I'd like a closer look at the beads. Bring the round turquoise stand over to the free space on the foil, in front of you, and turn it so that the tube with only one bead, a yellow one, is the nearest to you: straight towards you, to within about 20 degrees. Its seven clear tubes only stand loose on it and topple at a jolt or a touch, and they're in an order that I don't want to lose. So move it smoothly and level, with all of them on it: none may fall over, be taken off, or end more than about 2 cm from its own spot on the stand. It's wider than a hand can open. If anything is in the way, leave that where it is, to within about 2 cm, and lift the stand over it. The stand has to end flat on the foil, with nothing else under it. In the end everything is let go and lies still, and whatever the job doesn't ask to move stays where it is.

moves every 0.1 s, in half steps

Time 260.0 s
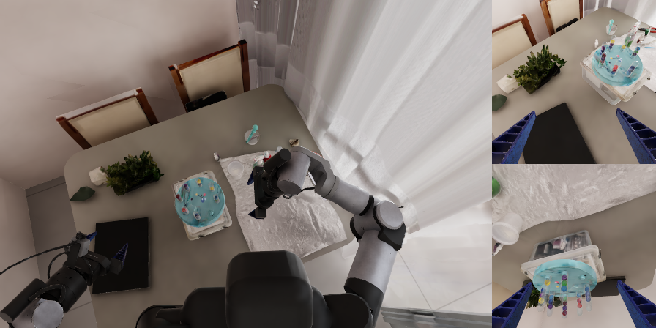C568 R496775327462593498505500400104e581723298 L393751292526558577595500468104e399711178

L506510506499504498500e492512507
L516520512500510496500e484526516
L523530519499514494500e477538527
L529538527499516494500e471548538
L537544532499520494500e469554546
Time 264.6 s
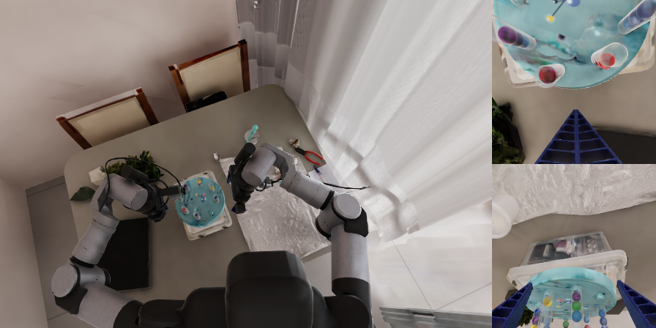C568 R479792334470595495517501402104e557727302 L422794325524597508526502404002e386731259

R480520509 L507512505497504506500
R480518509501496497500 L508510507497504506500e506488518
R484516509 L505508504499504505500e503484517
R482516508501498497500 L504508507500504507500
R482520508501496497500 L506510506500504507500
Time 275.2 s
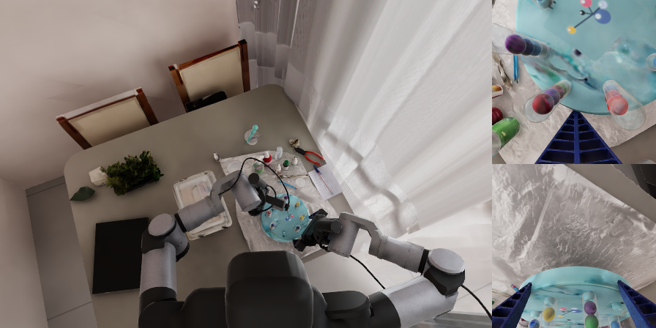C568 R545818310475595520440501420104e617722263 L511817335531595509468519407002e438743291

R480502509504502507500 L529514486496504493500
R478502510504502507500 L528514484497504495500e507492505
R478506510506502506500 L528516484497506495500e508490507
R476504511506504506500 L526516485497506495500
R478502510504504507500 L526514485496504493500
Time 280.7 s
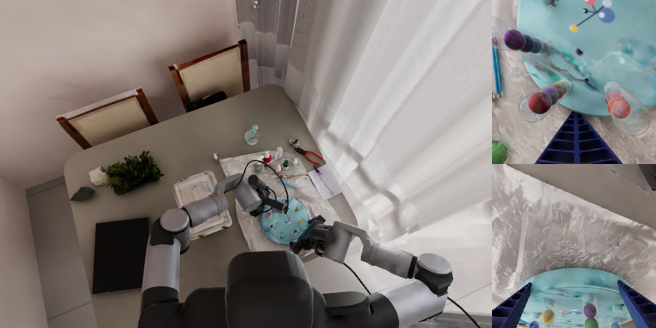C568 R544830309477595522433501426104e614733260 L513830337533594508464520409002e444738293

R479488512506498506500 L525498479497502495500
R479488512503498505500 L525498479495502496500
R479488512503498505500 L526498478495504496500
R479486512506498506500 L526498481497502495500
R479486512506498506500 L526498481496502493500
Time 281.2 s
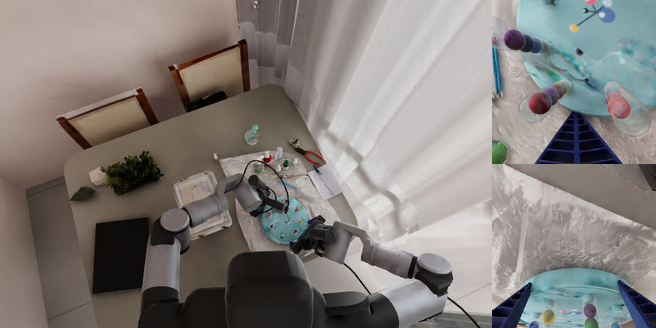C568 R544830309477595522433501426104e614733260 L513830337533594508464520409002e444738293

R479488512506498506500 L526498481496504493500
R479488512505498504500 L525498479496502493500
R479486512503498505500 L525498479497500495500
R480486514504498507500 L525498479495502496500
R478486515506498506500 L526498481495504496500
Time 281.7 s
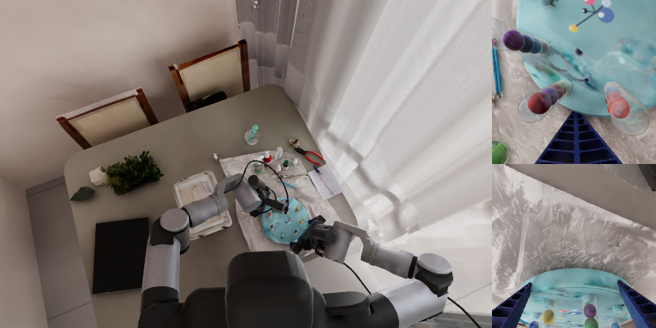C568 R545830309477595522433501426104e614732260 L513830337533594507463520409002e444738293

R477488513506498506500 L526498481497502495500
R477486513506498506500 L525498479497502495500
R477486513504498507500 L525498479497502495500
R477486513504498507500 L525498479497502495500
R477486513506498506500 L526498481497504495500
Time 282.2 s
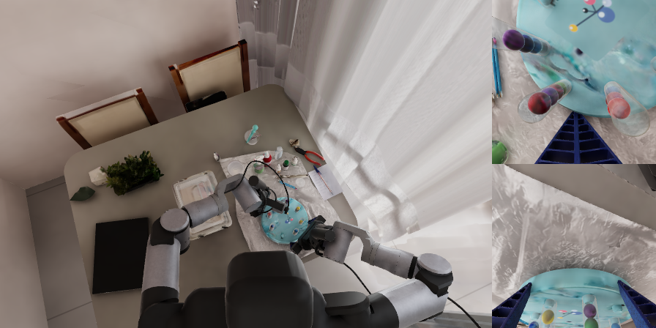C568 R545831309477595522433501426104e614732260 L513830337533594508464520409002e444738293

R477486513506500506500 L526498481496504493500
R477486513504498507500 L526498481494502494500
R477486513503498505500 L523498480494500494500
R484490509 L517498486498500497500
R489492502502500503500 L511498491
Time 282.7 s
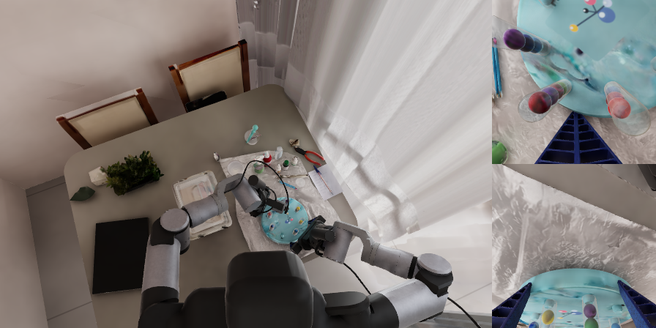C568 R545831308477595522432501426104e614732260 L513830336533594507464520409002e444738293

R498494497501500502500 L504498495499502498500
R503496494500498500500 L497498502500500500500
R508498491498498497500 L492498509502500503500
R512500484495500496500 L486498512503498505500
R510494485495500496500 L486494512504498507500
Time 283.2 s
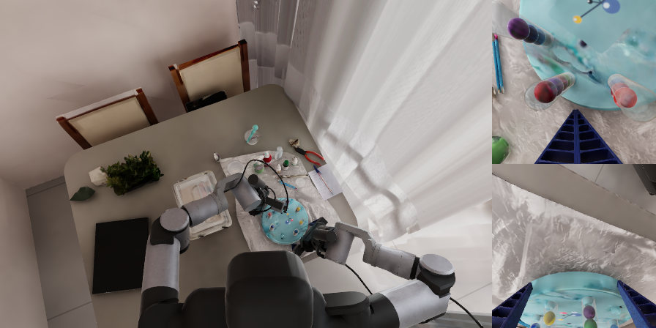C568 R547830306479596520433501426104e615731260 L511830338531595509464520409002e443737294

R511488487494500494500 L487488510502500508500e504476511
R509482495495494496500 L489482504501496506500e498472513
R509480499498488497500 L486480504502492503500
R512486509499482498500 L487486489499488503500
R510492513499478498500 L486492480498484504500
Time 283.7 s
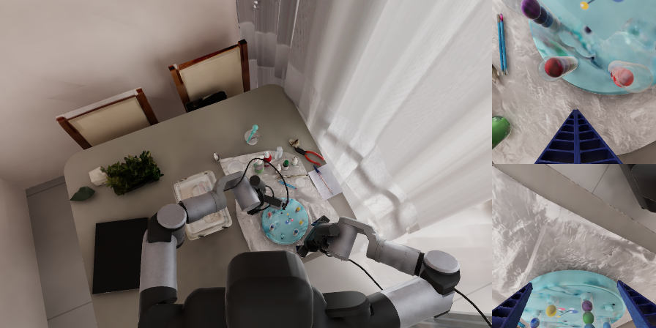C568 R550826305480597515441500419104e616726262 L507826338526596511471519406002e441732296

R514494524501476497500 L490496474497482502500
R513494523499474498500 L490496474496482500500
R513496523499480498500 L491498475497486502500
R511498524501480497500 L491500475497484502500
R509498523501474497500 L490498471494480501500
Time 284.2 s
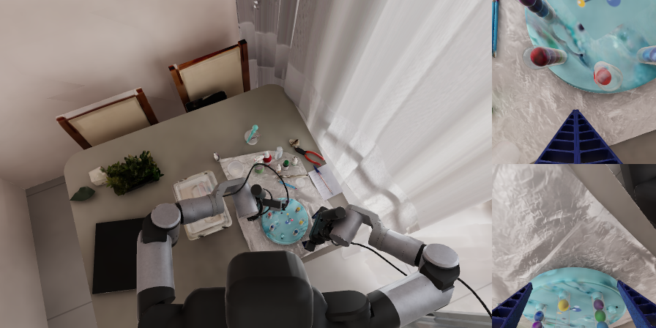C568 R553825311479597509461501408104e615723266 L504825332522597512489515402002e437731296

R508496521499478498500 L492498474496484500500
R508496521499480498500 L494498473496484500500
R507498524499476498500 L494500469496480500500
R506498522501478497500 L494500473496484500500
R506498522501478497500 L497500471496484500500
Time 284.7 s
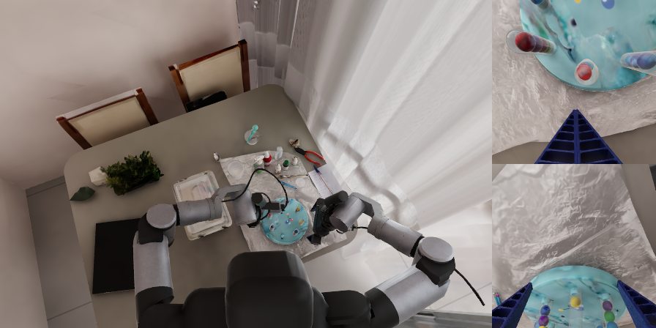C568 R554824316480598504482501402104e612723271 L503824326520597513506512401002e434731296

R503498521499474498500 L497498471496480500500
R501496522499480498500 L500498472495484499500
R501496522501480497500 L498498473495484499500
R500496523501474497500 L502496471495480499500
R499496522501478497500 L503496473496484498500
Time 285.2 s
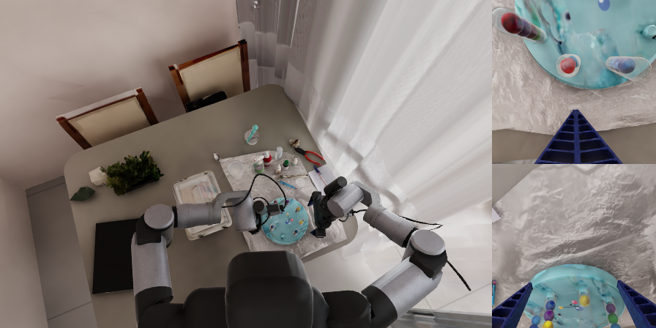C568 R555824321481598500504501400104e608725276 L502824320518598512523507403002e433732295

R497498523501478497500 L504496475496484498500
R497498523499474498500 L505496472495480499500
R497496523499480498500 L508496474496484498500
R497496523501480497500 L510496473496484498500
R494496522501474497500 L509496472496480498500
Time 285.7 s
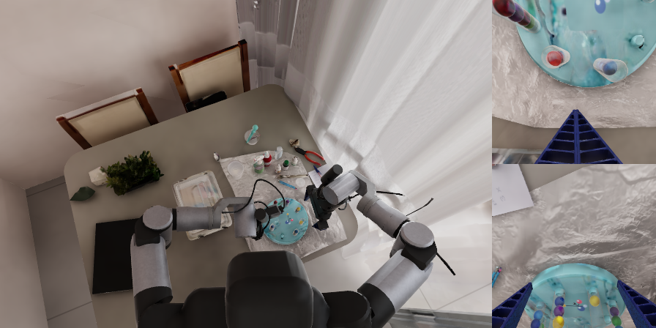C568 R554823327484599496526501404104e603726282 L503823314517598512540504409002e432733294

R493498520501478497500 L511496475496484498500e498520492
R491498521501478497500 L513496474495484496500e497522490
R490498519501474497500 L515496470497478495500
R490496519500478500500 L513496474498482497500
R491496517499478498500 L516496475495484496500
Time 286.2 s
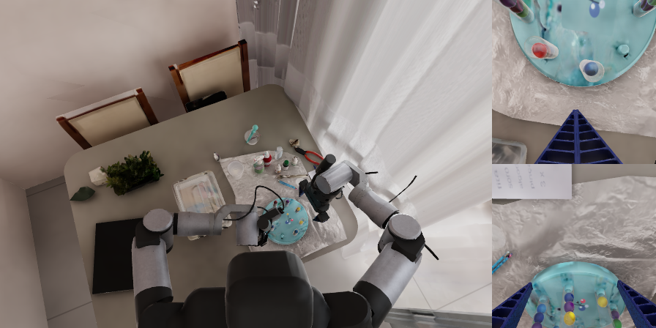C568 R552822332487599493547500412104e596728288 L505822308518598512556500417002e432737293

R490496519501476497500 L517496477495482496500
R488496519502478499500 L517496477497484495500
R490498515501480497500 L516496479497484495500
R489498513501480497500 L514498480498484497500
R487498514502482499500 L515498482498486497500
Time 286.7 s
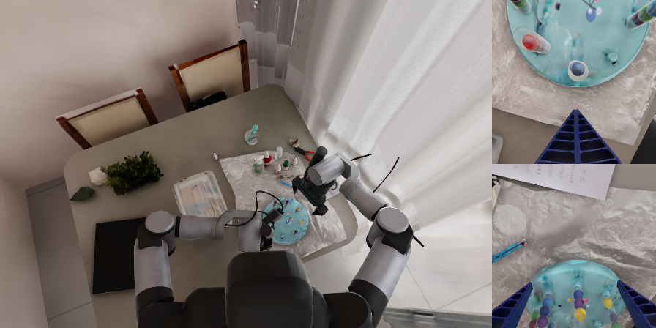C568 R549821336489599492563500422104e589728292 L508821304519597513568497427002e433739292

R494500513502486499500 L513498483498490497500
R493500508501486497500 L514496488498490497500
R493498508501486497500 L514496488498490497500
R491498508502486499500 L512496489500490496500
R492498507502488499500 L512498489498492497500
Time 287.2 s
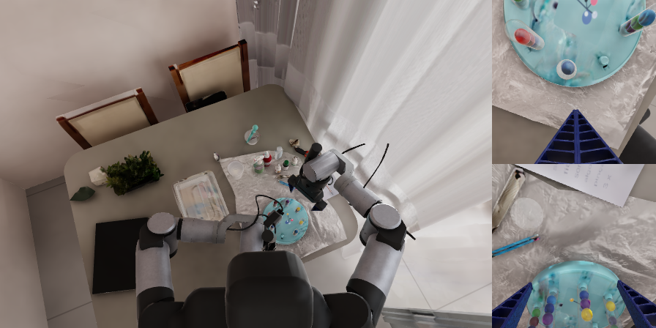C568 R547821339491599492573501432104e585728295 L511821301520597514575494434002e434741291

R493500504499490498500 L510498490499492498500
R494500506499490498500 L509498492499492498500
R496500505500494500500 L507498492
R496500505502494499500 L508498493499496498500
R495500503502494499500 L508498493499494498500
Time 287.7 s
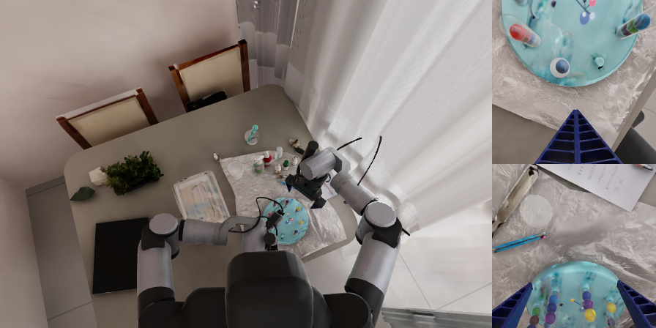C568 R546820340493599492577501437104e582728296 L512820299520597514579493439002e435742290

R492498502500492500500 L508498493499494498500
R495498503500492500500 L509498495501494497500
R495498503500494500500 L510498494501496497500
R497500502500494500500 L508498493499496498500
R494500501500492500500 L508498493499494498500
